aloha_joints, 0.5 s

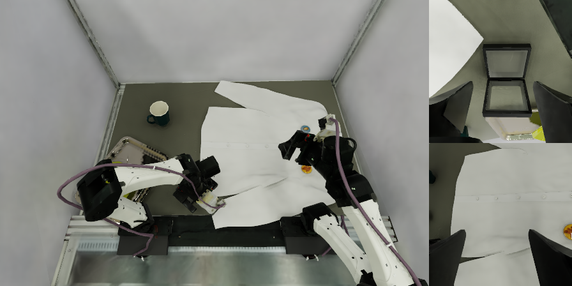R joints 17 31 43 -38 1 26, 216 -228 245, 86 25 -44, 7 -92 -39, 87. L joints -61 82 48 -55 2 70, 129 134 60, -2 -4 -100, -76 65 -1, 84. Camera -176 13 949, 50 3 -86, 1 -100 -3
[-1.068, 1.432, 0.831, -0.958, 0.034, 1.215, 0.97, 0.290, 0.539, 0.745, -0.660, 0.012, 0.449, 1.00]

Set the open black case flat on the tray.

[-1.070, 1.494, 0.733, -0.784, 0.033, 1.202, 0.98, 0.290, 0.539, 0.745, -0.660, 0.012, 0.449, 1.00]
